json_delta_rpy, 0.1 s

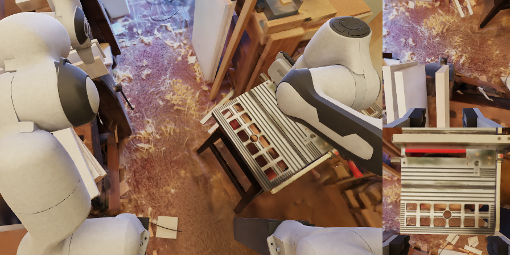R 400 -215 265, -1 -1 -100, -84 -55 1, 77. L 675 507 143, 5 14 -99, -91 -41 -10, 36. Camera 72 62 852, 37 2 -93, 4 -100 0

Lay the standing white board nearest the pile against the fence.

{"right": {"grip": 1.00}, "left": {"position": {"x": 0.2, "y": 0.1, "z": -0.3}, "grip": 0.48}}
